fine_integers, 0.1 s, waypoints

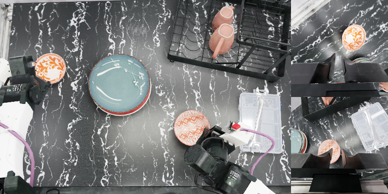R 244 -171 112, 82 -25 -52, -42 -88 -24, 35. L 388 374 116, 38 34 -86, 83 -53 16, 21. Camera 123 39 1025, 25 0 -97, -1 -100 0
24385,-17086,11174,26189,-7727,15373,3488,38754,37383,11645,-25341,-14697,-7930,2106

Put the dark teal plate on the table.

24362,-17045,11138,26185,-7674,15414,3381,37343,36023,11543,-25617,-11802,-8793,2038
